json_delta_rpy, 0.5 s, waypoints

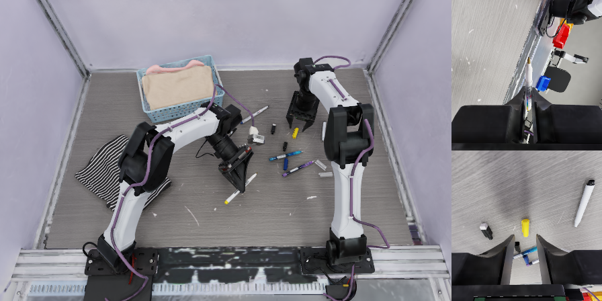R 448 -246 42, 12 -4 -99, -34 -94 0, 39. L 190 -42 114, -61 -61 -50, -35 -37 86, 9. Camera -159 -9 949, 49 1 -87, 0 -100 -2

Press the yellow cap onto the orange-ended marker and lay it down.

{"right": {"position": {"x": 0.2, "y": -0.5, "z": -28.2}, "rotation": {"roll": 0.1, "pitch": -0.3, "yaw": -0.2}}, "left": {"rotation": {"roll": 0.3, "pitch": -0.2, "yaw": 0.5}, "grip": 0.00}}
